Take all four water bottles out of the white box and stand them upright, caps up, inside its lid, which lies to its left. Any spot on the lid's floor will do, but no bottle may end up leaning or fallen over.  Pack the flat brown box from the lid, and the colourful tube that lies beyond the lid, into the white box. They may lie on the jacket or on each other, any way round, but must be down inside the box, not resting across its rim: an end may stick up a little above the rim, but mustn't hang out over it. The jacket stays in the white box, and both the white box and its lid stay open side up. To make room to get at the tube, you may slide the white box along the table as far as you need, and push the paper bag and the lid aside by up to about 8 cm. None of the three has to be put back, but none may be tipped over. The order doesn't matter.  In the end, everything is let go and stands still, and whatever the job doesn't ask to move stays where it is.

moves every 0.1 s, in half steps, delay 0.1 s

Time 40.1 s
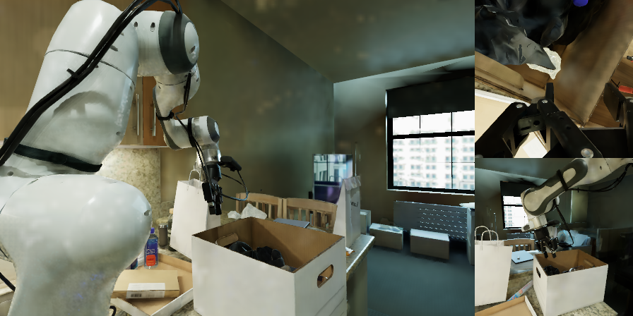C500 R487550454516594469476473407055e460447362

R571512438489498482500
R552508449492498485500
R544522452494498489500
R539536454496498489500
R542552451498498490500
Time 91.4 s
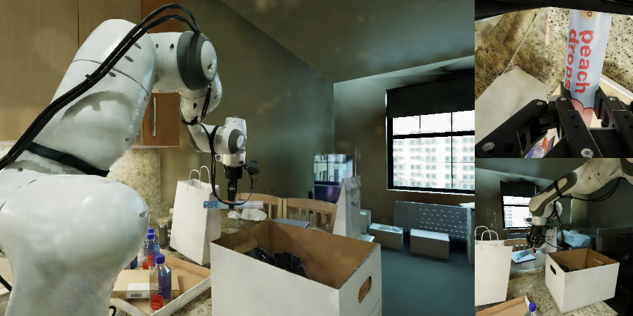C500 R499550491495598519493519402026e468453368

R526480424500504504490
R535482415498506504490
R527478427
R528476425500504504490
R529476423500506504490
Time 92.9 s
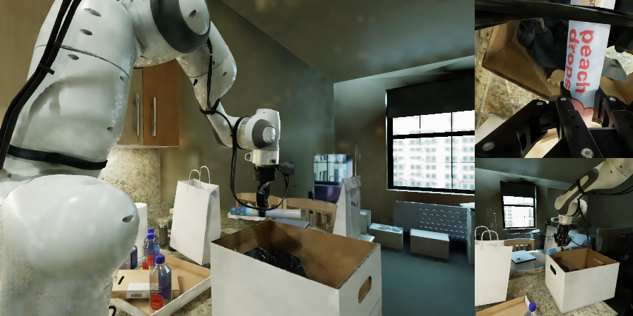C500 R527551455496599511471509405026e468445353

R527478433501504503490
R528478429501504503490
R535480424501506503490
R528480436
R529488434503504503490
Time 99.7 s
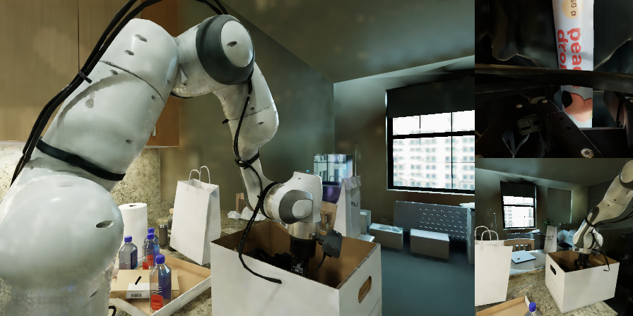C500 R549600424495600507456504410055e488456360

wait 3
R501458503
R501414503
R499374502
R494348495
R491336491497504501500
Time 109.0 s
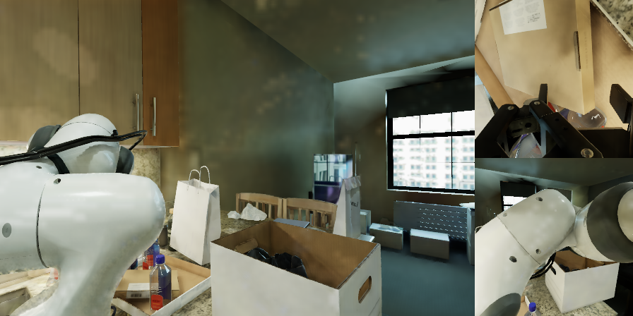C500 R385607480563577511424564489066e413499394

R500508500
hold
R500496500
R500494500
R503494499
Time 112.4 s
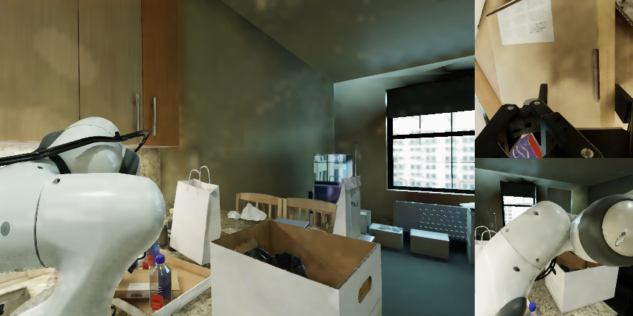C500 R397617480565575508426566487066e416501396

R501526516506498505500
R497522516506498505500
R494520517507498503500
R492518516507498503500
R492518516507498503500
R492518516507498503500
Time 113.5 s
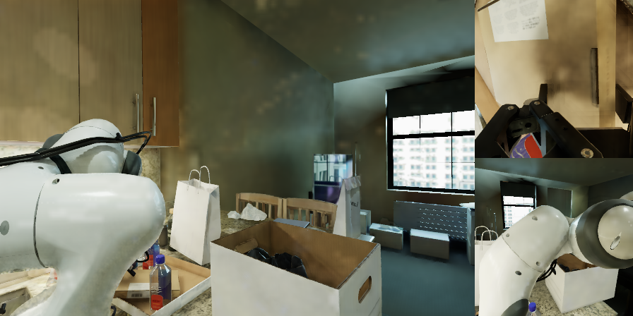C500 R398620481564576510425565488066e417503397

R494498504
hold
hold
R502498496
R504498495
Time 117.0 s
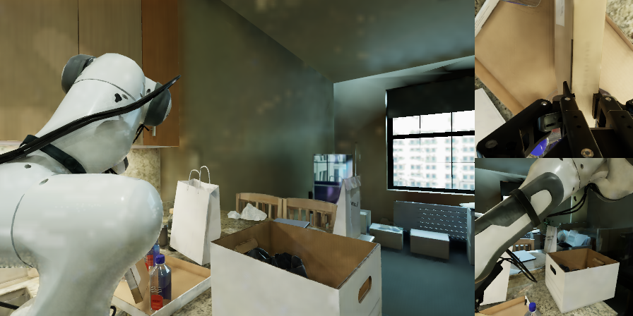C500 R399573476527596503406527480019e441462381

R565364442502496523490
R554352455503504517490
R544344463504510515490
R536340470504514511490
R532338473502518510490
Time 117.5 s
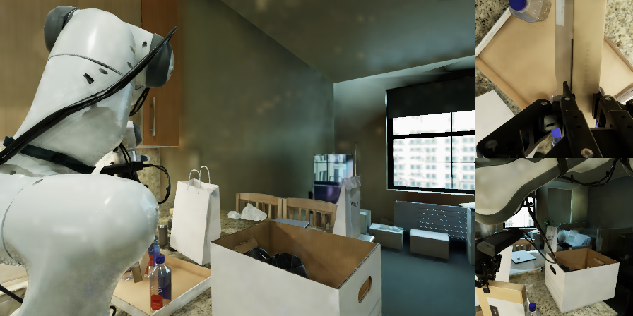C500 R408548470513599502403513480019e447448364

R530336479500518509490
R527334484499520511490
R527334490501520512490
R527334495501520512490
R527334495500520513490
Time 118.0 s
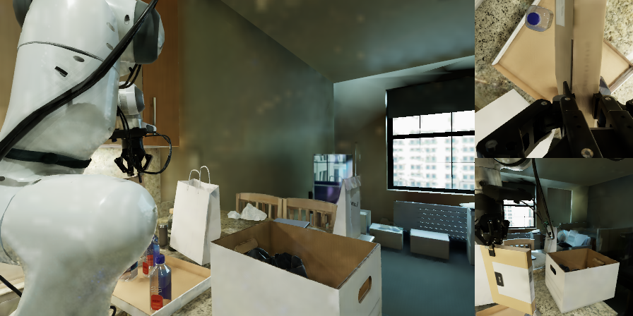C500 R413520466510600500401510492019e445443353

R526334497500520513490
R518382499501516512490
R510428502502510510490
R503468503501506507490
R498488504499506506490
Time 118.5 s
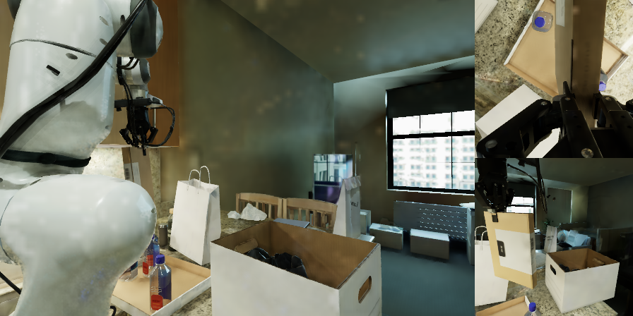C500 R417497466506600500400506500019e445442351

R498492504499506506490
R498492504499506506490
R499492506500504504490
R500492504
R498496504
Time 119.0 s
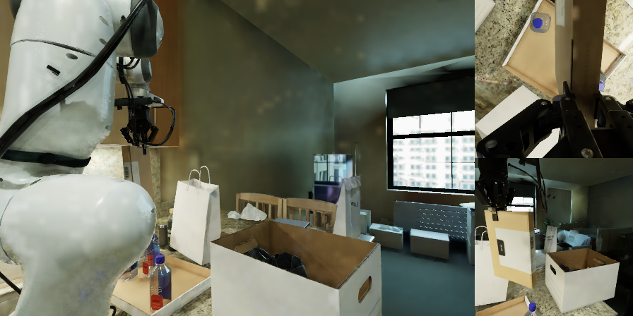C500 R418497466504600500400504501019e446442351

R497498501
hold
hold
hold
hold
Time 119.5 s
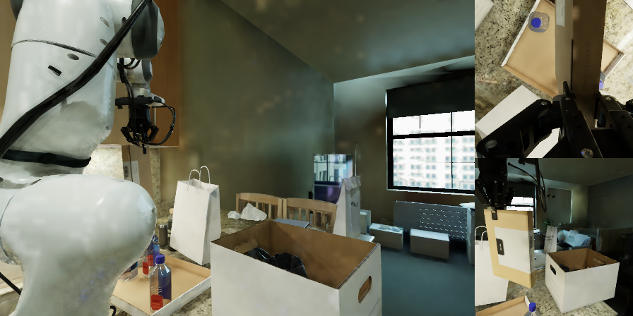C500 R417496466503600500400503502019e446442351

hold
hold
R529500494504506506490
R558500489506512511490
R585500484508516515490
R582500485510512511490
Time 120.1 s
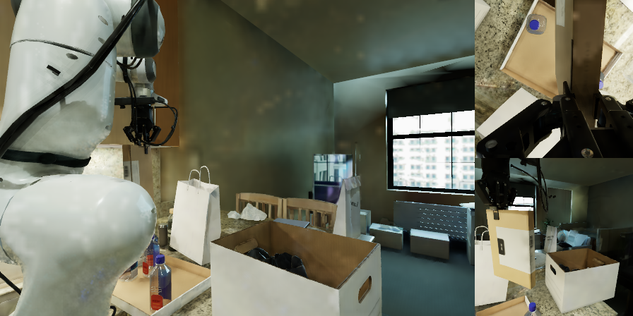C500 R420496466499600499400499506019e446442350

R587502479512512512490
R586504476514512513490
R594506473516514514490
R580508475514510509490
R582508474514510509490
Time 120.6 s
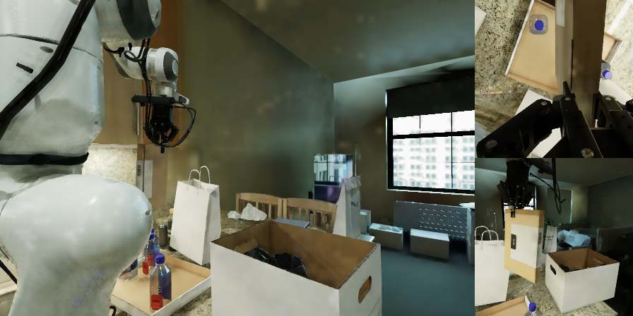C500 R436495464489599502402488518019e447439343

R582508474515512511490
R591508474516514514490
R581508478515512511490
R583508477515512511490
R583508477515512511490
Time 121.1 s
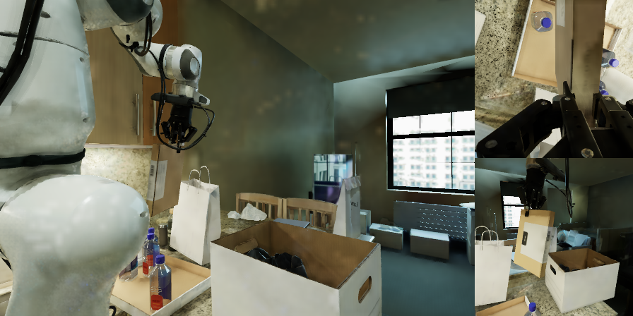C500 R450495461480598508406478527019e447438337

R592508477516514514490
R578508479514512509490
R581510478514512509490
R583510479515514511490
R590510478516516512490
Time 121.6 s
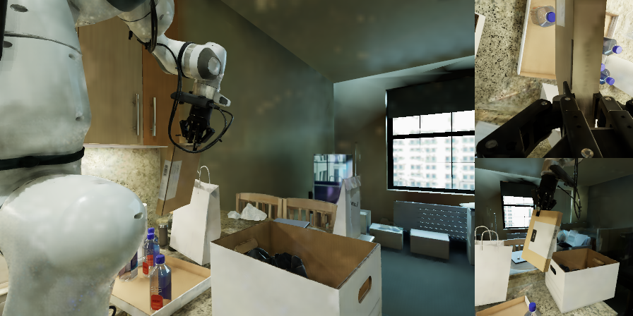C500 R465495458471595514412468535019e449438334

R577510481514512509490
R580512480514512509490
R582514481514512509490
R591514480514512509490
R578514483513510506490
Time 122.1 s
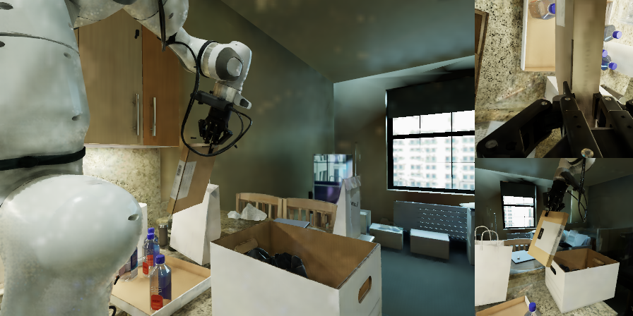C500 R480496455465591521419459541019e451437333

R580518484511510505490
R581524487510510507490
R592528488510510507490
R578526490508506506490
R582528490508506506490
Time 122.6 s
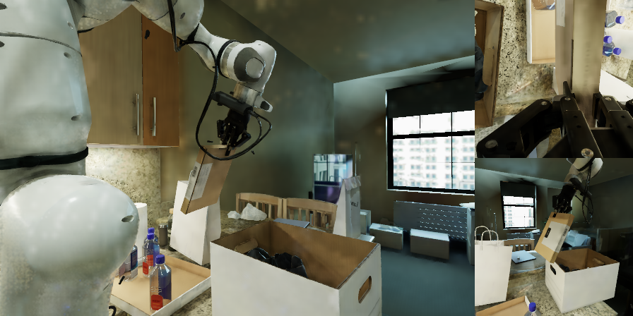C500 R494498451461588527425453546019e453438333

R584528490508506506490
R594526488508506506490
R581520491509504504490
R583522492507504503490
R584522490506504505490
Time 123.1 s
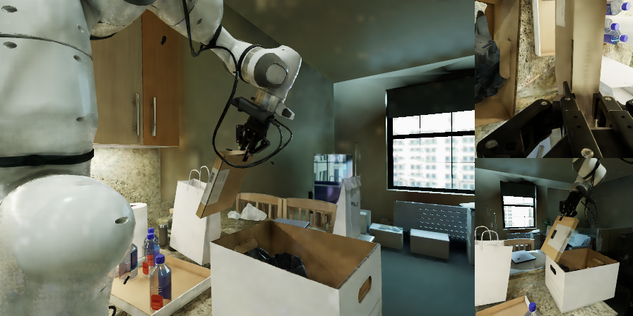C500 R507502449459586531429448548019e458438335

R592524488506504505490
R578520490506502505490
R581520487506502505490
R583522488506502505490
R593522486507504508490
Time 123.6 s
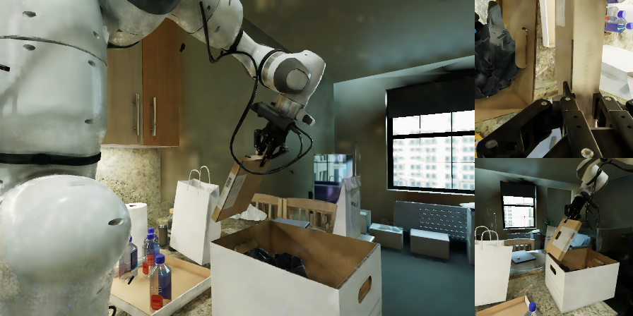C500 R523506446458583535434445551019e465440340

R578520488506502505490
R584520486506502505490
R586522487506502505490
R593522486507504508490
R581518487506502505490
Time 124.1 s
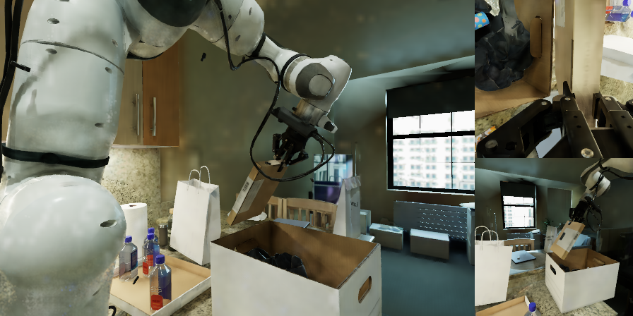C500 R537510444456581538438441553019e473443344

R581530487506502505490
R580538489506502505490
R585546489508504506490
R569538490506502505490
R552554493507500503490
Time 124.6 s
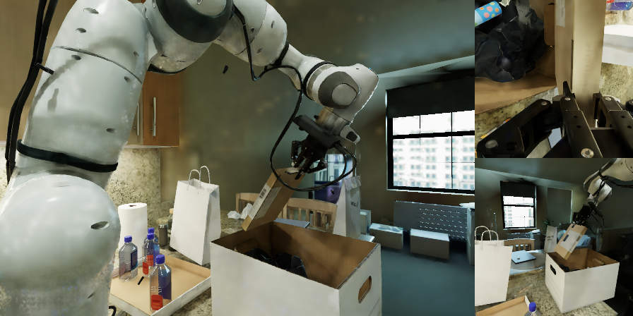C500 R550517442454578542443438554019e481448348

R534568498
R523584502
R521570503
R516578503505502498490
R510584502506502496490
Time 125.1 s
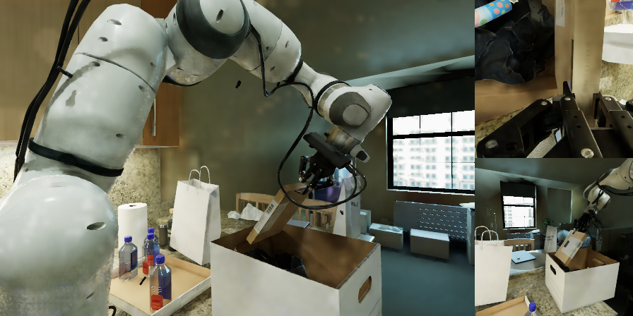C500 R554529442451577541445436553019e487452352

R505594503506502496490
R504574502505502494490
R500572504505502494490
R497570505505502494490
R495572506507502494490
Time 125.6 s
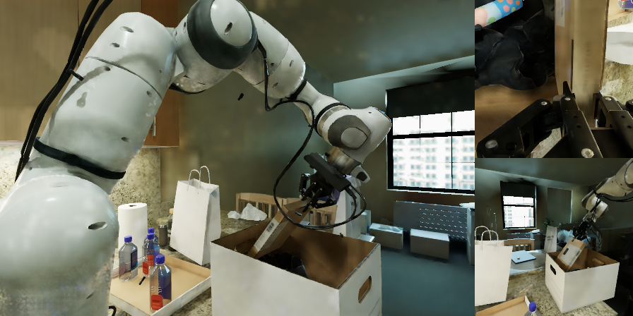C500 R554543443451577541445436553019e490455354

R495578506506502496490
R498560504504502495490
R496550498503500495490
R490546498
R488544497
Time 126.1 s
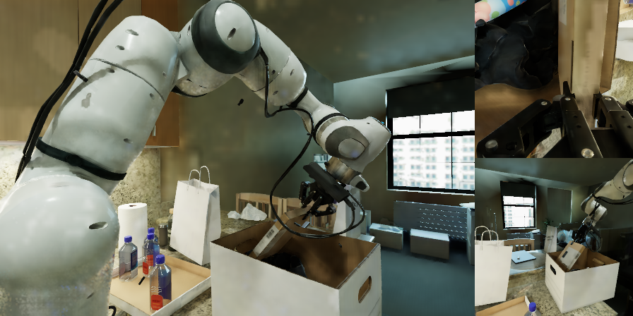C500 R555548444452576543445435553019e491456356

R500562487499498493514
R511582476494498489510
R517602468492498485516
R524608463488498483509
R528600462487498481512
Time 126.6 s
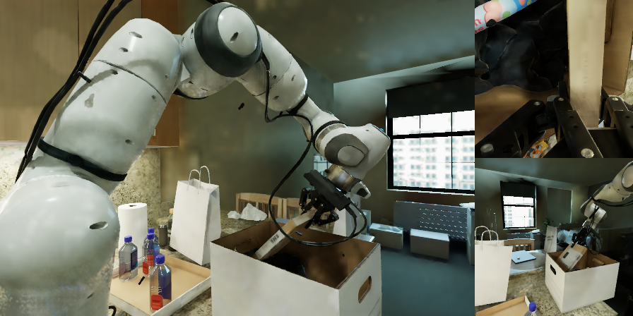C500 R556556443454578542444438555032e492457357

R527592462487496481508
R522588466488496479514
R519588469488496479508
R513590471486496478516
R510592474485496480510
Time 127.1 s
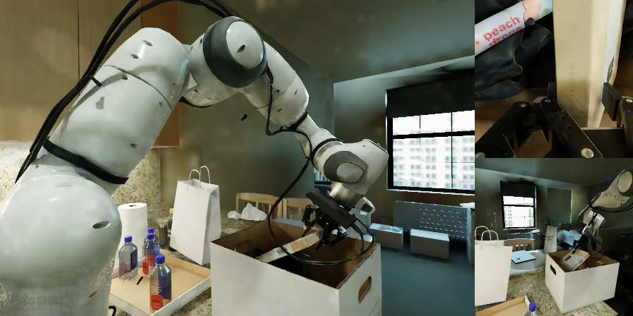C500 R561570439461585536440447559051e494461360

R503596479485496480522
R499596484485496480514
R497576483490496484526
R499552482492498488517
R508520473491498487513
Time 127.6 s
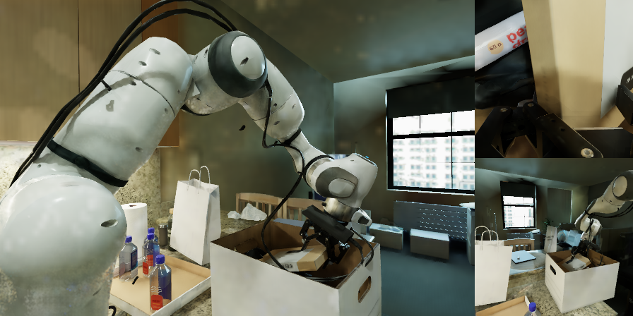C500 R562583438467590530435456562078e494464364

R519500465486498483507
R527468460487498481500
R527438462488500483500
R519402469492502488500
R510378474495502491500
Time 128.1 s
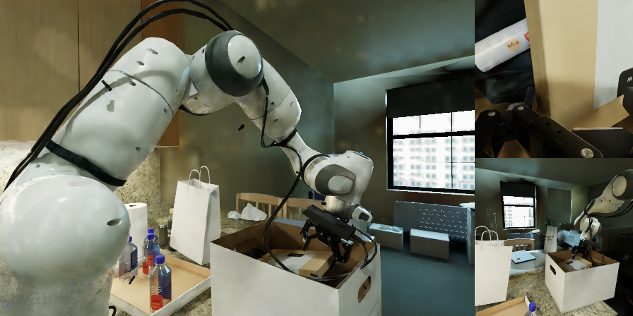C500 R565581436473593524431464563088e492462364

R494358480495502496500
R486348483
R482346487
R479346488
R485396484
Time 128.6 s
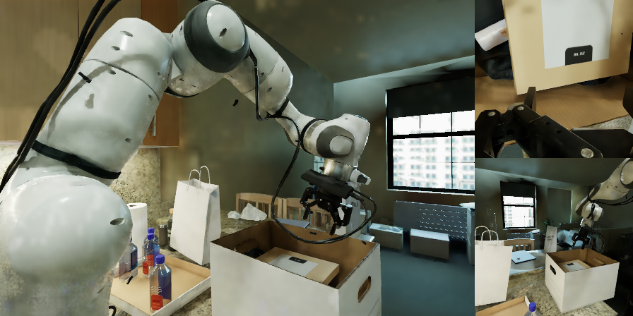C500 R565554437475594524431466564088e486455358

R491444481
R498486477
R502508477
R502512481
R501508487
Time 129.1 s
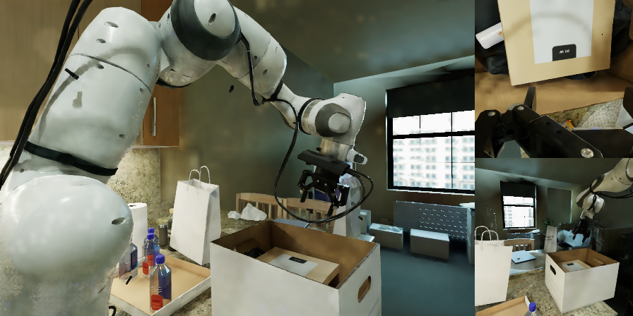C500 R563544436476594522431467564088e483451355

R501502494
hold
R503496499
R502496501
R502496501
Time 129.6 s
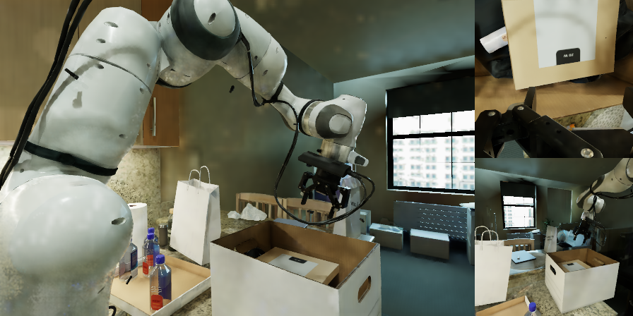C500 R563545434475595521431468565088e483451355

R499496502
R499496502
hold
hold
hold
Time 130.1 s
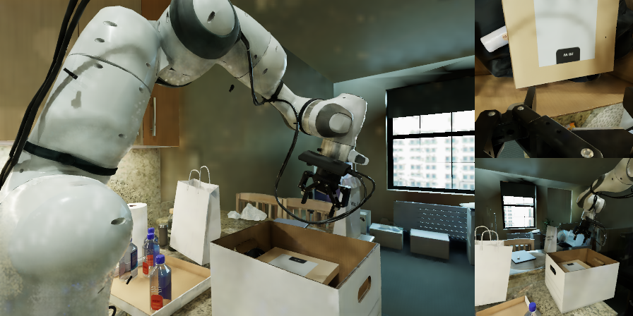C500 R563544434476595522431468565088e483451355

hold
hold
hold
hold
hold
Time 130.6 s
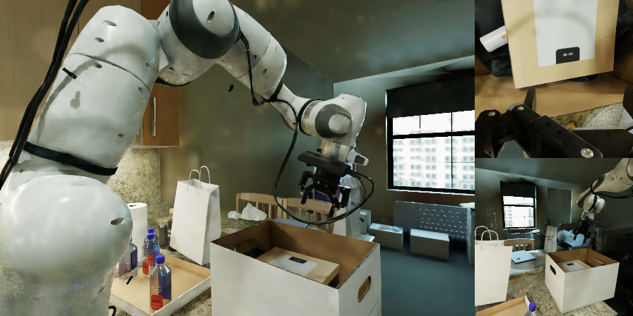C500 R563545435476595522431468565088e483451355

hold
hold
hold
hold
hold
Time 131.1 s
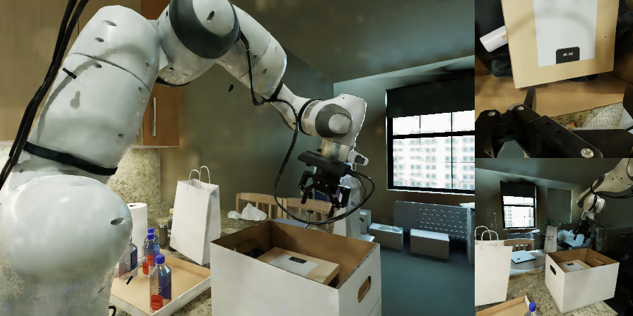C500 R563544435476595522431468565088e483451355

hold
hold
hold
hold
hold
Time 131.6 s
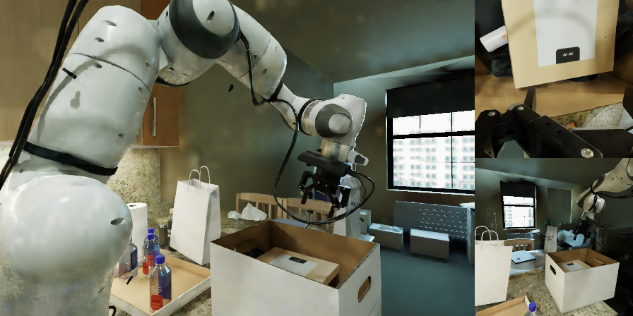C500 R563544435476595522431468565088e483451355

done
